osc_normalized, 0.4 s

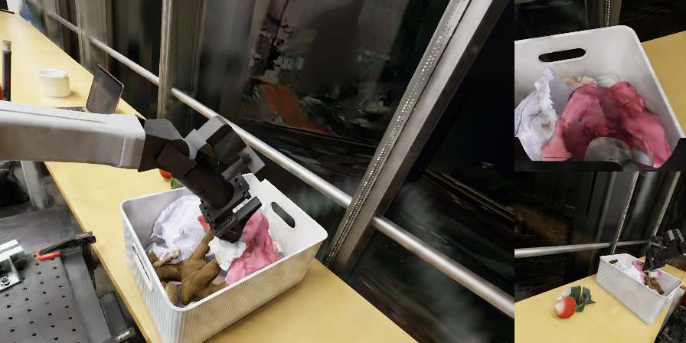R 566 -68 169, 70 -15 -70, -21 -98 0, 55. Camera 281 -387 560, 62 62 -49, 77 -60 22

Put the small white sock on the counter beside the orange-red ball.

[0.000, -0.001, -0.008, 0.001, -0.002, 0.010, 0.60]
